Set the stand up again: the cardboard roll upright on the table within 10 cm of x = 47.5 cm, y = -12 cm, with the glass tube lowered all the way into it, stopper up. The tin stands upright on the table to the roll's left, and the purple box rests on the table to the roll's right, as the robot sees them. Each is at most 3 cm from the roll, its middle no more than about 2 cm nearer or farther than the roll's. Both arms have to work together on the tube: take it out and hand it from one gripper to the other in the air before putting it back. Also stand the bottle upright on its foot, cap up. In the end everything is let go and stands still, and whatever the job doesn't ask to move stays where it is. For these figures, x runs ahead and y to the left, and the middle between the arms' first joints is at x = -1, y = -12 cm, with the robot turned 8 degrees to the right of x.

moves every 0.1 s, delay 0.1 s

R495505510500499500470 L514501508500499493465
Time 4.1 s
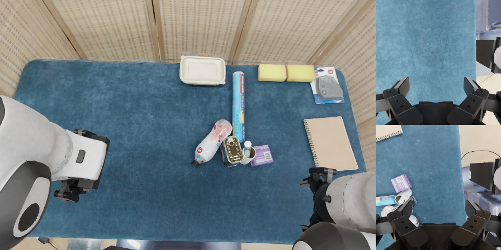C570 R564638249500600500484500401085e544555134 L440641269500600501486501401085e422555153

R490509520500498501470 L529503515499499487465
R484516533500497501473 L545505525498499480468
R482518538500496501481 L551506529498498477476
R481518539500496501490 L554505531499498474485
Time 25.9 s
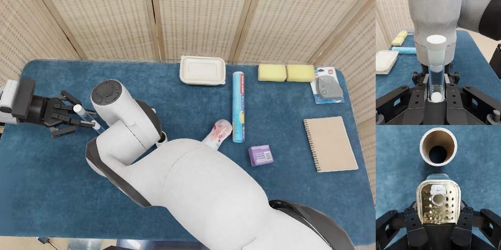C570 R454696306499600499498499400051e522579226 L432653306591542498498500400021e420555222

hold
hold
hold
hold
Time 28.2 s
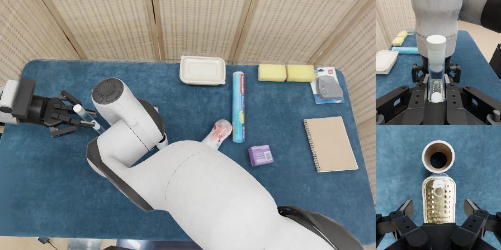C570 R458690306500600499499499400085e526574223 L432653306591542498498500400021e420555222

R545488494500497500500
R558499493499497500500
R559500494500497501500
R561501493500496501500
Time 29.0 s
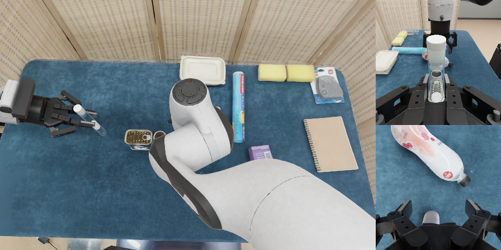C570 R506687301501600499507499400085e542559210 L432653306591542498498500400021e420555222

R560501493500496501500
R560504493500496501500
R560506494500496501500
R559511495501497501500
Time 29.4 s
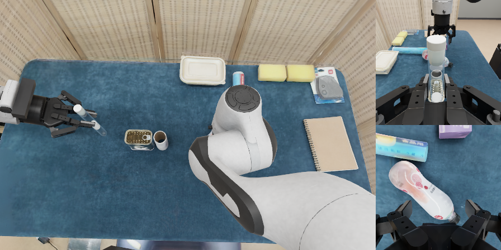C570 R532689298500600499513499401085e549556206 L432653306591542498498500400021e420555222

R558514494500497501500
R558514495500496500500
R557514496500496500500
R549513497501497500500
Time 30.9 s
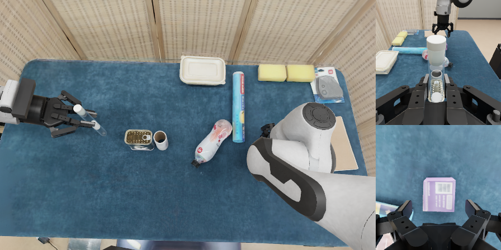C570 R567697294499600499520499402085e559558209 L432653306591542498498500400021e420555222

R501529501
R501533502
R501529502500501499500
R500523502
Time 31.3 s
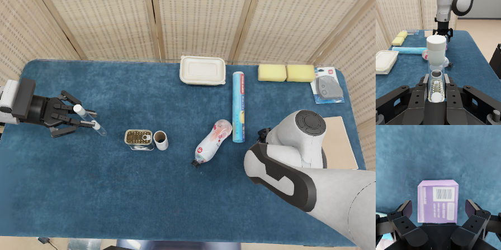C570 R567710294499600499519499402085e560562214 L432653306591542498498500400021e420555222

R501511502500501499460
R501505502501500499460
R501500502500500499460
R500500501500500500460
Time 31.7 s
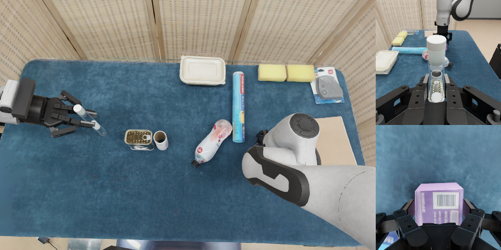C570 R567713294500600499518499402065e561565218 L432653306591542498498500400021e420555222

R500500500500500500460
R500501501500500500460
R500502500500500500460
R500502500500500500460
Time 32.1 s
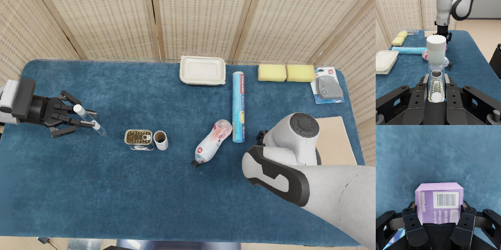C570 R567713294500600499518499402056e561565218 L432653306591542498498500400021e420555222

R500502500500500500460
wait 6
R500489500
R500477500
R498460500
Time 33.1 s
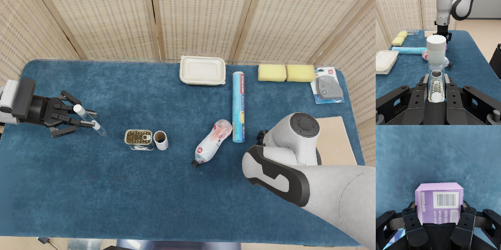C570 R567710294500600499518499402056e560563215 L432653306591542498498500400021e420555222

R495452499
R481458501500502500490
R469466502500504500490
R452477505500505500490
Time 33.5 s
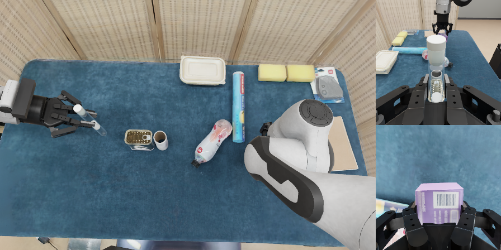C570 R560692296500600500516500401056e556557206 L432653306591542498498500400021e420555222

R445482506499506500490
R441489507499506500490
R441494507499505500490
R442498508500504500490
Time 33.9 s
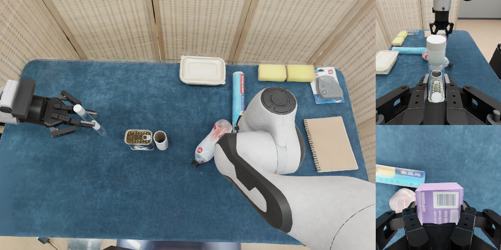C570 R536687299499600499508499400056e550556205 L432653306591542498498500400021e420555222

R443499508500504499490
R442498508500504499490
R441498508500504499490
R445501508500504500490
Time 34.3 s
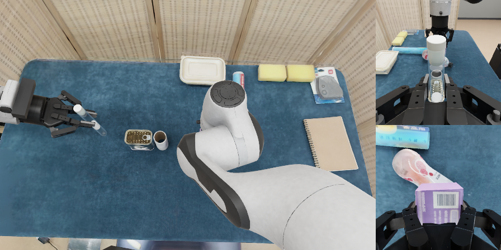C570 R511687302499600499502499400056e544559210 L432653306591542498498500400021e420555222

R450504507500504500490
R466514505
R478522504
R492531502
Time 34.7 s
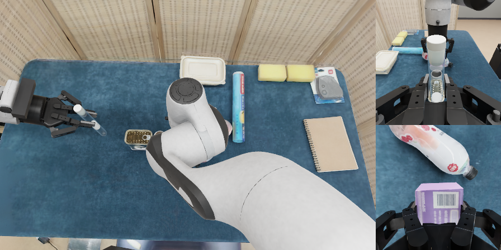C570 R495693304499600499499499400056e539565217 L432653306591542498498500400021e420555222

R496534503
R497529501
R497523502
R498509502
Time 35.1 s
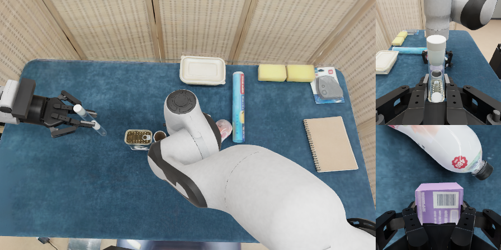C570 R493706304499600499499499400056e537570223 L432653306591542498498500400021e420555222

hold
R500496501
R501497500
hold
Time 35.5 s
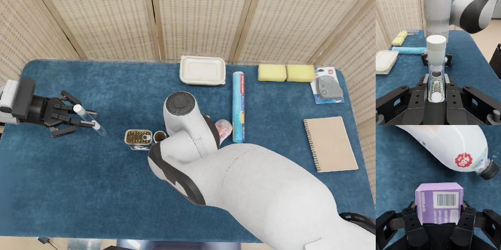C570 R493707305499600499499499400056e536571224 L432653306591542498498500400021e420555222

hold
hold
hold
R498503500
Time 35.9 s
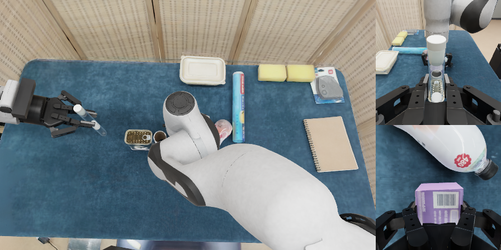C570 R493707305499600499499499400056e536571224 L432653306591542498498500400021e420555222

R496506500
R495510500
R496512502
R498511503
R499510502
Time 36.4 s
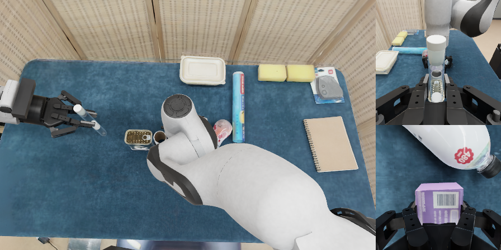C570 R492711305499600499499499400056e535573226 L432653306591542498498500400021e420555222

R499506501500501500530
R499503501500501500530
R499501502500500500530
R500501501500500500523
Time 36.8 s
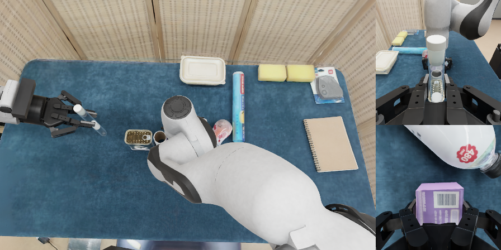C570 R492712305499600499498499400070e534574227 L432653306591542498498500400021e420555222

R500501501500500500515
R500501500500500500507
hold
hold
